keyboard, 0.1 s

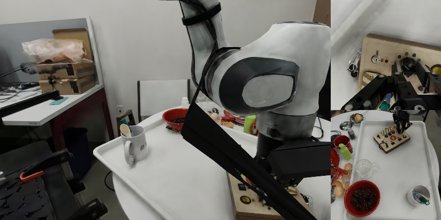R 206 343 303, 3 100 1, -100 3 -2, 24. Camera 399, -3 38 92, 100 7 0

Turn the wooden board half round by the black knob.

> x24
